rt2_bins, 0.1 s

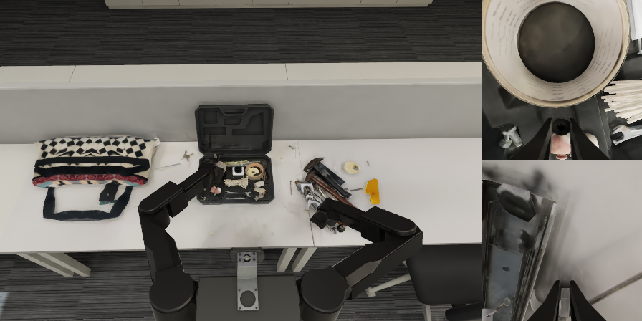R 376 -351 4, 1 0 -100, -75 67 -1, 10. L 584 132 39, 18 -9 -98, -26 -96 4, 16. Camera -128 25 1306, 55 -2 -84, -2 -100 1

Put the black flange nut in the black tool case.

0 128 128 128 128 128 128 230 128 128 127 128 128 128 255
